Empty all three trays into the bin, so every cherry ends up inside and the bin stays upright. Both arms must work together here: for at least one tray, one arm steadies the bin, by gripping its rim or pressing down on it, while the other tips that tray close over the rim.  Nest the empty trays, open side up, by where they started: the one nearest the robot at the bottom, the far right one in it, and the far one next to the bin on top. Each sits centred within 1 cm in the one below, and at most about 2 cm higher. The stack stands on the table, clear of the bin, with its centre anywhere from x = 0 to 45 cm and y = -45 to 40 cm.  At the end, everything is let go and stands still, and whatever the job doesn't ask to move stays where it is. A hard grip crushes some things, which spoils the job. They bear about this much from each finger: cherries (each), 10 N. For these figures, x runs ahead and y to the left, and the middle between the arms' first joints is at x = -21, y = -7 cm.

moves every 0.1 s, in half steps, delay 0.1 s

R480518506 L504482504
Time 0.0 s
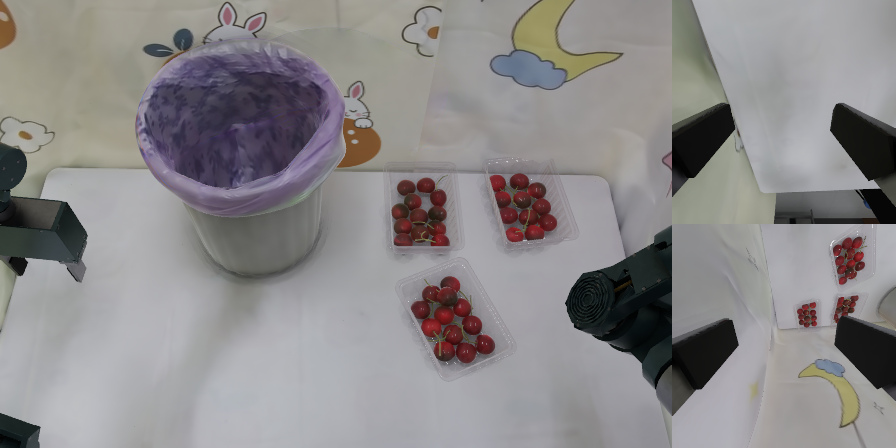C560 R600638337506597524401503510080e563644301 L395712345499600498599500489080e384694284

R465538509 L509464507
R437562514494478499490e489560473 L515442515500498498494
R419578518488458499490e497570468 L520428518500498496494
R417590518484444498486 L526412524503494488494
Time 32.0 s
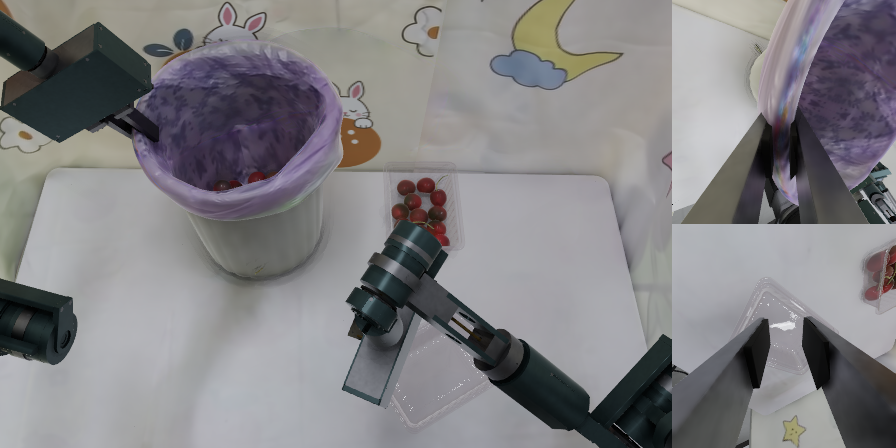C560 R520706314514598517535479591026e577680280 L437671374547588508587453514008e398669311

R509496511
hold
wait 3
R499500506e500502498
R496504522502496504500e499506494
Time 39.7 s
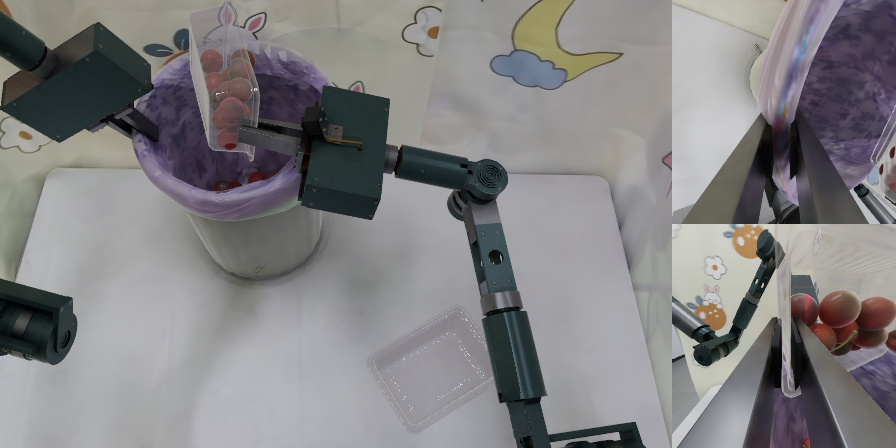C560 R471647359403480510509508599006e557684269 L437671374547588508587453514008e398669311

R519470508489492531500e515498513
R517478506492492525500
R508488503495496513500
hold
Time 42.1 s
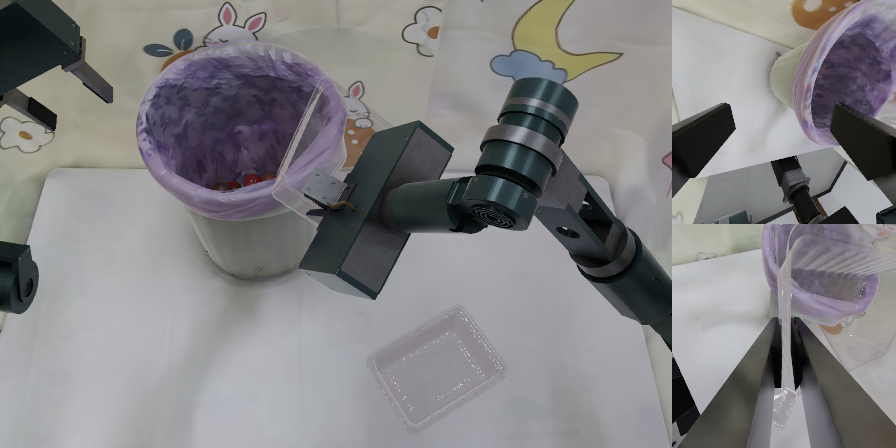C560 R498652327467582546552475582006e584650301 L420653371540591507590459515079e389656318

R552592439488536463500
R548596439487536469500
R544600439485536471500
R543604442485534473500
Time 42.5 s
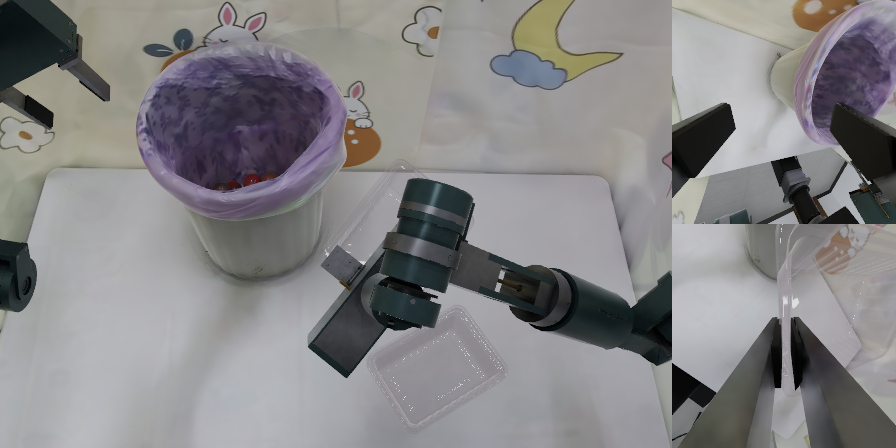C560 R509673315502591542566468567006e577654298 L420653371540591507590459515079e389656318

R539606444484534475500
R539608444482534478500
R534602453482530482500
R528598461485528485500
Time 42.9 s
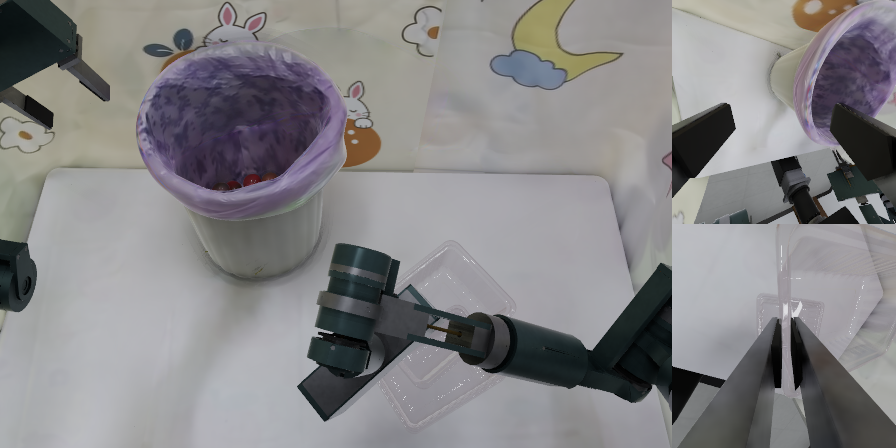C560 R517692305523593529575464555006e574663293 L420653371540591507590459515079e389656318

R512578481491520493500
R502560496496510498500
R500530500
R502508498
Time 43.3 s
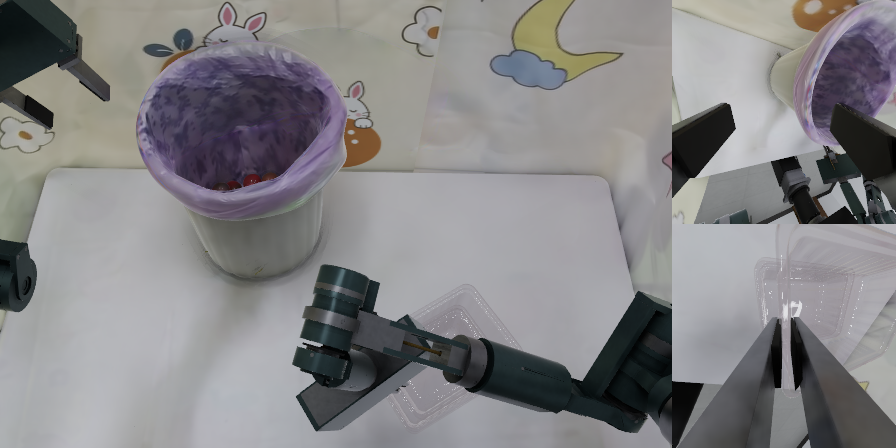C560 R519707302531593520580463548006e574670288 L420653371540591507590459515079e389656318

hold
hold
R496512502
R492524505502500498500
R494534503
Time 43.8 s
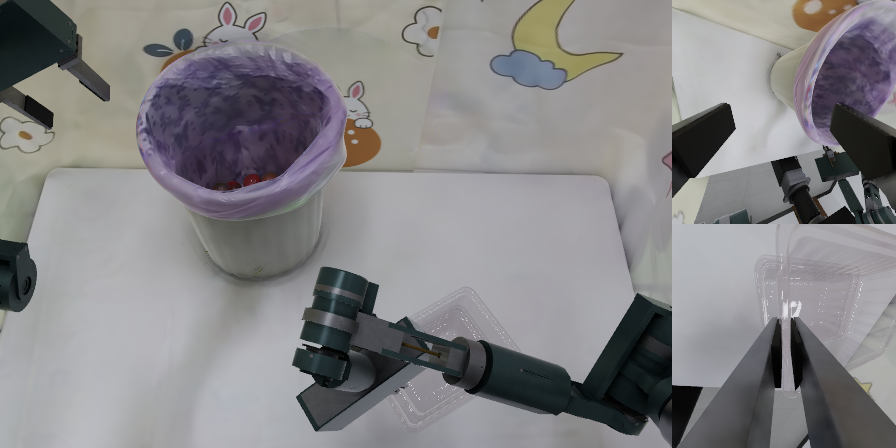C560 R519710302532593521580462547006e574671287 L420653371540591507590459515079e389656318

R498540500
R500536498
R502530498
R502524500
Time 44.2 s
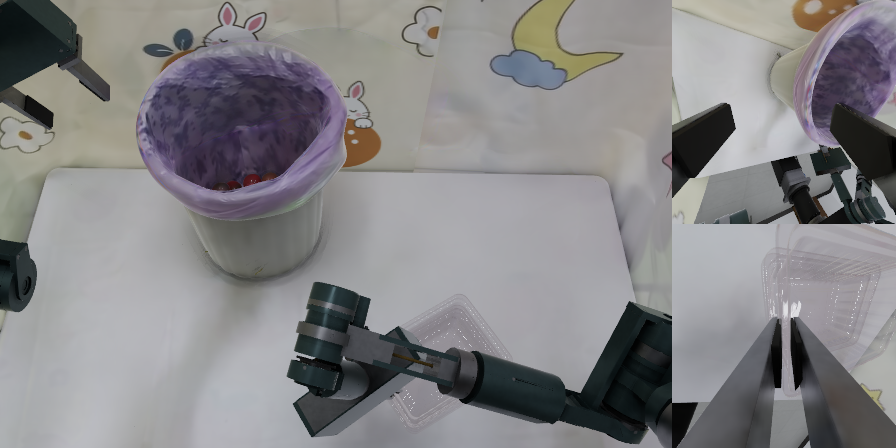C560 R518717302532593521580462547006e575673286 L420653371540591507590459515079e389656318

R502518500
R500508500
hold
hold
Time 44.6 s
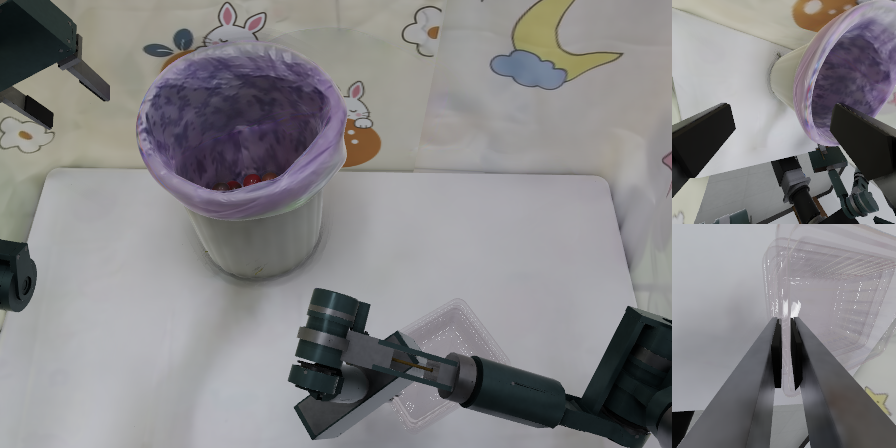C560 R518719302532592521580462547006e575674285 L420653371540591507590459515079e389656318

hold
R500500500502500500520
R500502500502500500520
R500500500500500500506
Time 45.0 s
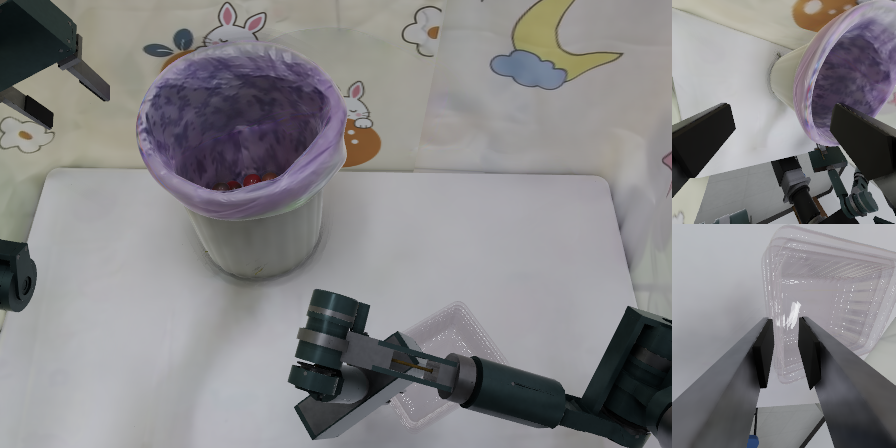C560 R518719302532592521580462547022e575674285 L420653371540591507590459515079e389656318

hold
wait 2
R491480495
R485458489
R479432488500500500538
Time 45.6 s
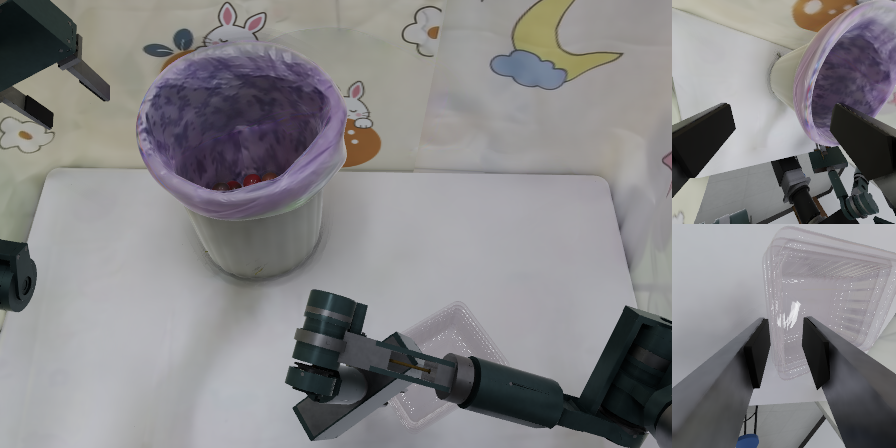C560 R517715301532592521579461547025e573673286 L420653371540591507590459515079e389656318

R477414488500500500538
R483426494502500502534
R494444499502500502517
R498470500500500500505
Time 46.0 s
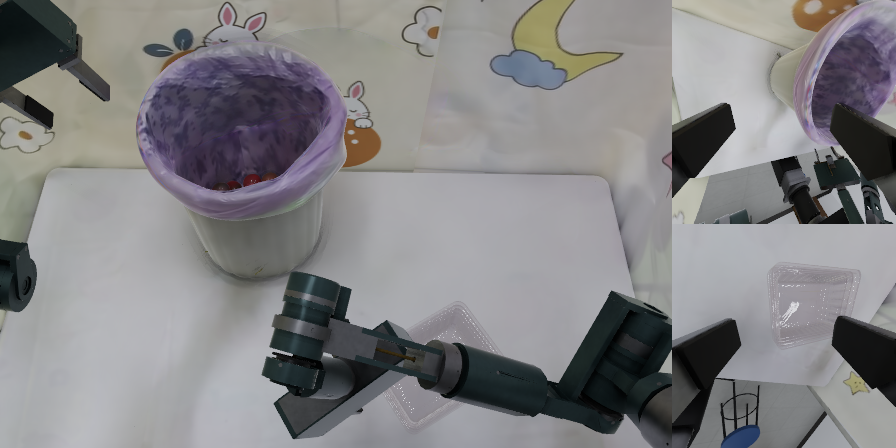C560 R514702299532592522580461547078e567669288 L420653371540591507590459515079e389656318

R498490502
hold
hold
hold
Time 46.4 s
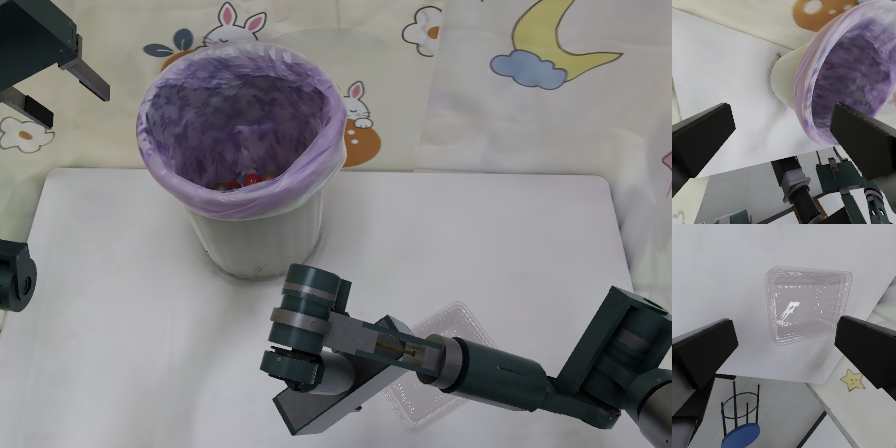C560 R514699299532592522580462546080e566667288 L420653371540591507590459515079e389656318

hold
hold
hold
hold
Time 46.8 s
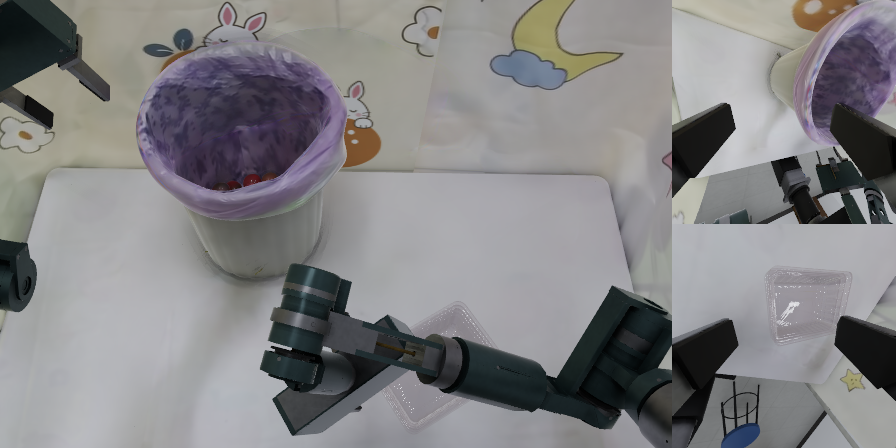C560 R514699299532592522580462546080e566667288 L420653371540591507590459515079e389656318

hold
hold
hold
hold
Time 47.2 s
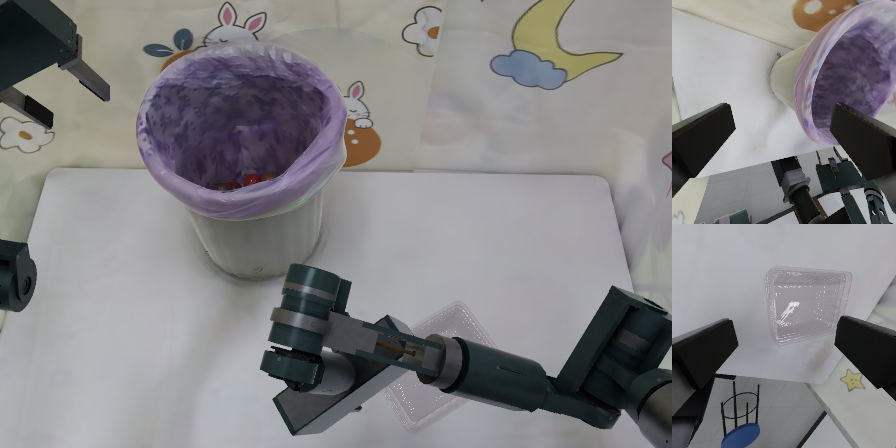C560 R514699300532592522580462546080e566667288 L420653371540591507590459515079e389656318

hold
hold
hold
hold
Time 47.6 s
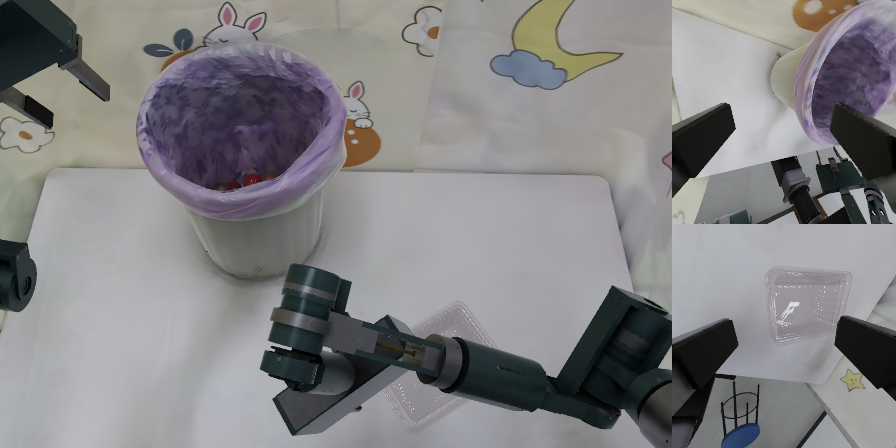C560 R514699299532592522580462546080e566667288 L420653371540591507590459515079e389656318

done
